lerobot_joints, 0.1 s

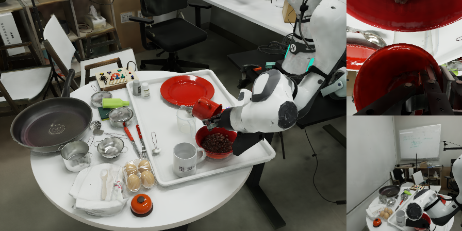R joints 72 55 -38 -102 -24 124 131, 552 214 141, 28 -75 -59, 94 34 1, 10. Camera 926 915 812, -26 -73 -63, -94 33 0
{"j1.pos": 71.6, "j2.pos": 54.6, "j3.pos": -37.7, "j4.pos": -101.9, "j5.pos": -23.8, "j6.pos": 124.4, "j7.pos": 130.9, "grip.pos": 12}

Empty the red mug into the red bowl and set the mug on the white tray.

{"j1.pos": 75.8, "j2.pos": 68.6, "j3.pos": -39.7, "j4.pos": -90.0, "j5.pos": -27.1, "j6.pos": 114.0, "j7.pos": 138.1, "grip.pos": 0}
